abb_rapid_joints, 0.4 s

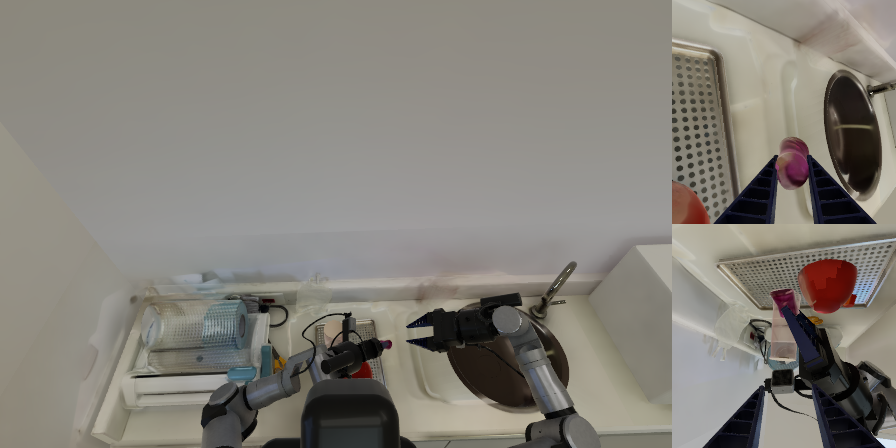R joints -30 -75 6 -92 -128 76 18, 395 -216 212, 19 78 -59, -98 16 -10, 42. L joints -52 27 -49 -112 29 60 3, 414 -144 108, 52 -66 -54, -11 -68 72, 26. Camera -86 -21 1191, 69 1 -72, -2 -100 -3
T_ROB_R: MoveAbsJ [-29.7,-75.0,6.2,-92.0,-127.7,75.7,17.9], vmax, fine, tool0;
T_ROB_R: g_MoveTo 41.6;
T_ROB_L: MoveAbsJ [-52.3,26.6,-48.5,-112.1,29.3,59.5,3.0], vmax, fine, tool0;
T_ROB_L: g_MoveTo 26.2;

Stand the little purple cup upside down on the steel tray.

T_ROB_R: MoveAbsJ [-30.6,-76.1,5.5,-91.9,-128.6,76.7,18.8], vmax, fine, tool0;
T_ROB_R: g_MoveTo 41.5;
T_ROB_L: MoveAbsJ [-60.3,24.6,-49.6,-106.4,34.9,69.6,4.4], vmax, fine, tool0;
T_ROB_L: g_MoveTo 19.6;
